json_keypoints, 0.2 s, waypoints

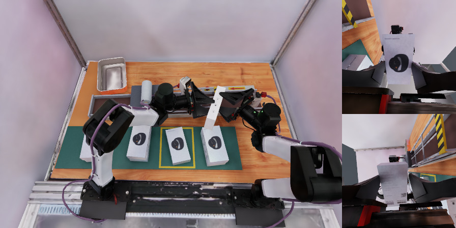R 341 -154 201, 75 66 -4, -5 0 -100, 86. L 311 -106 205, 18 -98 0, 1 0 100, 79. Camera -111 20 855, 50 4 -86, 5 -100 -2
{"right": {"points": [250.7, -233.0, 205.5, 343.5, -153.8, 253.6, 337.8, -153.7, 148.0]}, "left": {"points": [289.3, 12.3, 205.2, 311.7, -105.6, 254.7, 310.8, -105.8, 155.7]}}

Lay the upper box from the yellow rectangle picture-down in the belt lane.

{"right": {"points": [250.6, -233.0, 205.4, 343.3, -153.8, 253.6, 337.7, -153.6, 147.9]}, "left": {"points": [289.0, 12.4, 203.6, 311.3, -106.3, 244.9, 309.0, -105.1, 158.0]}}
